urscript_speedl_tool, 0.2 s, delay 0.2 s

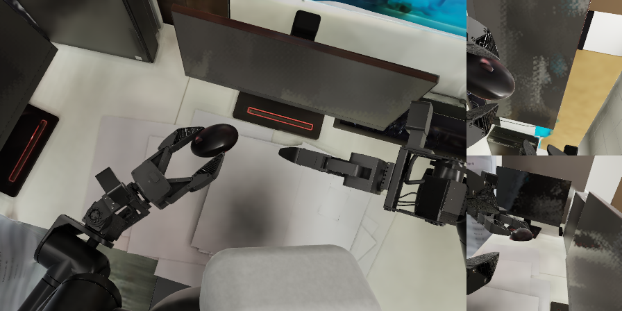R 100 776 170, -82 46 33, 50 86 5, 57. L -41 852 213, 79 -2 61, 60 -20 -78, 64. Camera 1129, 0 98 21, 100 0 0

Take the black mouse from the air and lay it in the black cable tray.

speedl(in_tool([-0.001, 0.001, 0.001, 0.00, 0.00, 0.00]), a=5) # right
rq_move(97) # right
speedl(in_tool([0.015, 0.042, 0.039, -0.13, 0.01, 0.00]), a=5) # left
rq_move(130) # left
